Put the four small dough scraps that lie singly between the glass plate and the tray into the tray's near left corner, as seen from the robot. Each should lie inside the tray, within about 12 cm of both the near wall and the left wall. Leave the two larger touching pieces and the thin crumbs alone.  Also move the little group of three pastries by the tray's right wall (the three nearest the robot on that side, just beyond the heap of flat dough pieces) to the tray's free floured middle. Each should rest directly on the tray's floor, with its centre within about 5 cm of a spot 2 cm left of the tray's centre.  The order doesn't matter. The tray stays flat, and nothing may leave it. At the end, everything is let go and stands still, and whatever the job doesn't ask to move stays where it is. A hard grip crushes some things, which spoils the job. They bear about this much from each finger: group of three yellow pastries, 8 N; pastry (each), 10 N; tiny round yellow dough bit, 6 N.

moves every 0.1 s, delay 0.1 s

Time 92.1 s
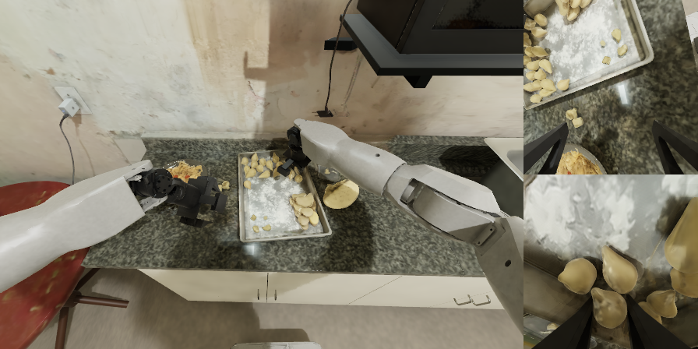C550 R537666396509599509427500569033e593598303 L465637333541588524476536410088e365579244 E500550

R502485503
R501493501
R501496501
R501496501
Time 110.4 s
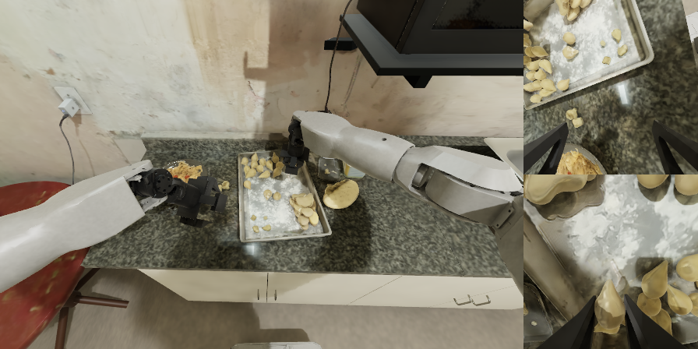C550 R530663391499600499403499524029e596588307 L465637333541588525476536410088e365579244 E500550

R491498493
R482498485
R465498473
R453499464
R458509468
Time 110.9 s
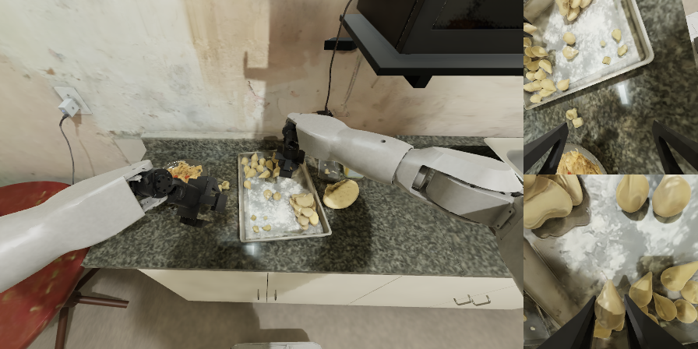C550 R523662385500600500403500526029e596589307 L465637333541588525476536410088e365579244 E500550

R466518475
R481521486
R494522493
R500516499
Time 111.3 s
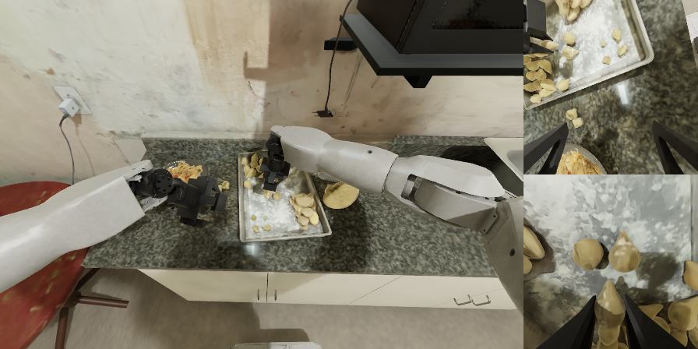C550 R511667376498600499403498524029e593592306 L465637333541588525476536410088e365579244 E500550

R501511501
R498507500
R496505499
R496503499500499500508
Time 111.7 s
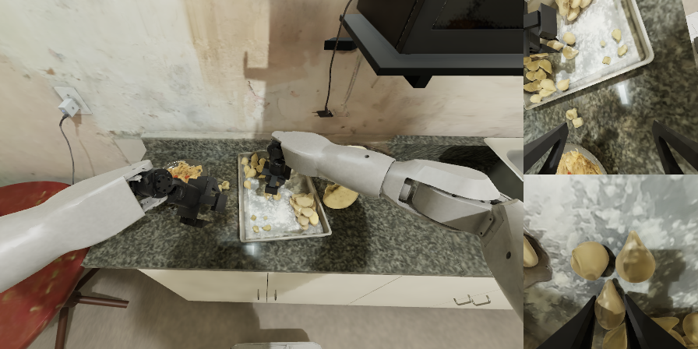C550 R512671376499600499403499525029e592594306 L465637333541588525476536410088e365579244 E500550

R497501499500499500508
R498500500500499500506
R498500500
R498500500
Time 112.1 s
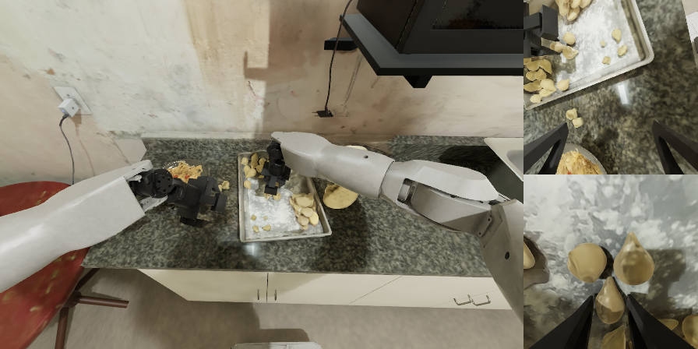C550 R512672376498600499403499525036e592594306 L465637333541588525476536410088e365579244 E500550

R497500499
R498500499
hold
hold
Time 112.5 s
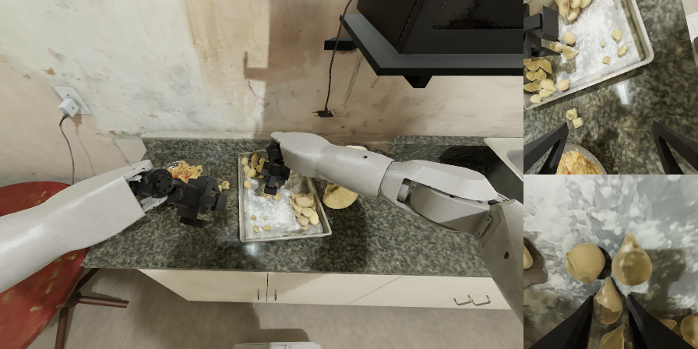C550 R512672376498600499403499524036e591594306 L465637333541588525476536410088e365579244 E500550

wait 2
R500488500
R500476500
R507454498501500500540
R513435497501501501540
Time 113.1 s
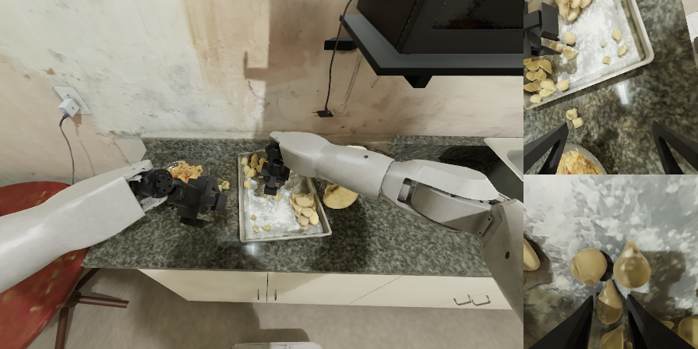C550 R511669374499600498403500523042e593593306 L465637333541588525476536410088e365579244 E500550

R536437490501501500540
R553449482501502500521
R565461473501502499510
R570469465e572476472
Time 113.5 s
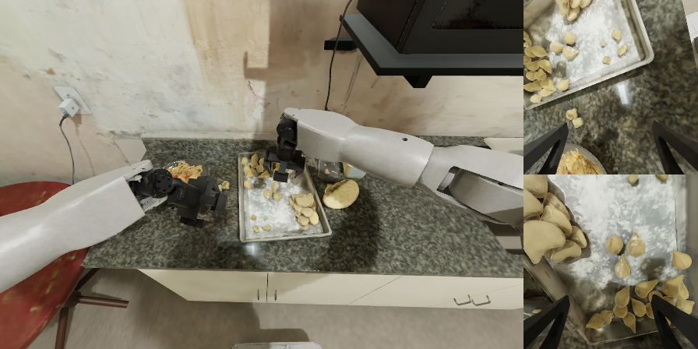C550 R523646369498600500403498523088e610583304 L465637333541588525476536410088e365579244 E500550

R558471471e560474475
R547472477e549474479
R530479489e529482487
R514490498
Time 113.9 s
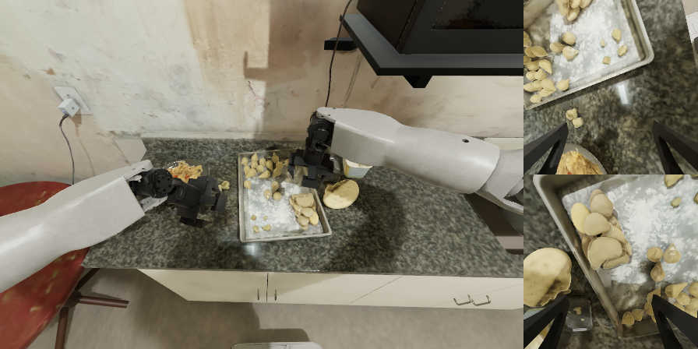C550 R540638360499600500403499523088e626578297 L465637333541588524476536410088e365579244 E500550

R500497500
hold
hold
hold
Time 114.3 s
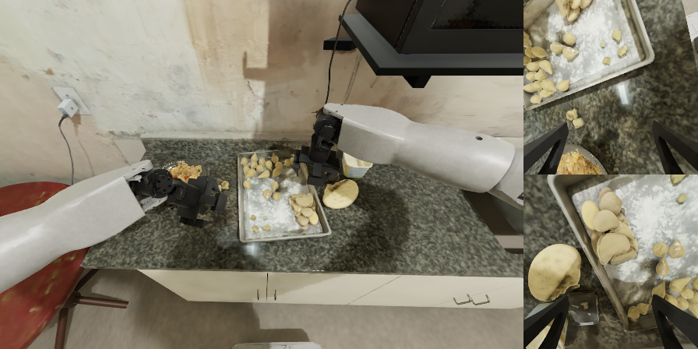C550 R539636357499600501403499523088e627576294 L463636330541588525476536410088e364578241 E500550

hold
hold
hold
hold
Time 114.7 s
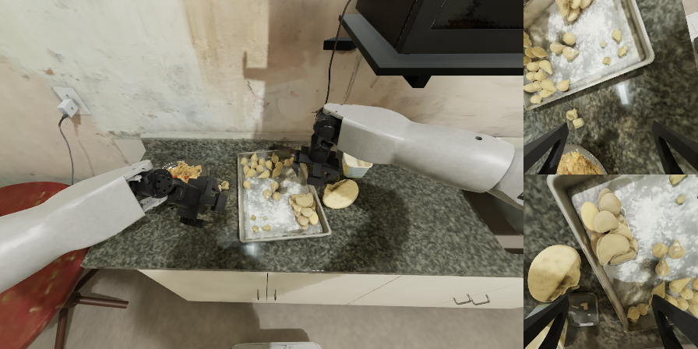C550 R539637357499600500403499524088e627576294 L463636330541588525476536410088e364578241 E500550

hold
hold
hold
hold
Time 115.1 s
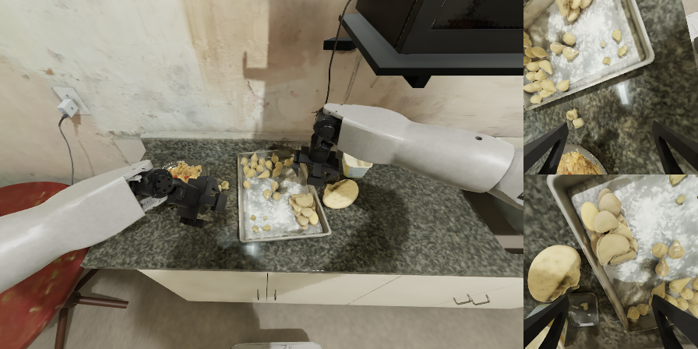C550 R539637357499600500403499524088e627576294 L463636330541588525476536410088e364578241 E500550

hold
hold
hold
hold
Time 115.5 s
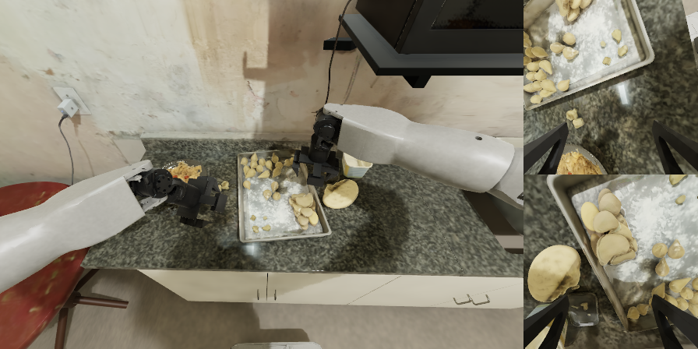C550 R539637357499600500403499524088e627576294 L463636330541588525476536410088e364578241 E500550

done
